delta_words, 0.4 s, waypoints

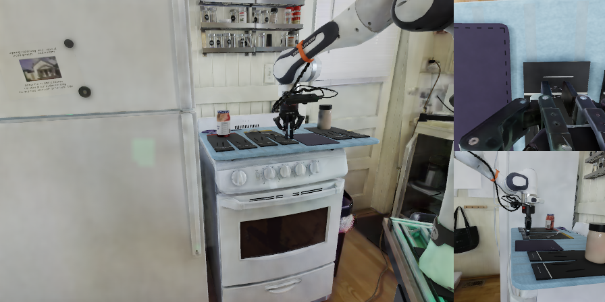R 259 235 987, 3 100 -2, -99 2 -17, 18. Camera 311, -1 28 96, 100 4 0

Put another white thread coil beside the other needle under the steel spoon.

R left 3 down 5 near 2 tipaway 1 ccw 2 tipleft 2 close 18
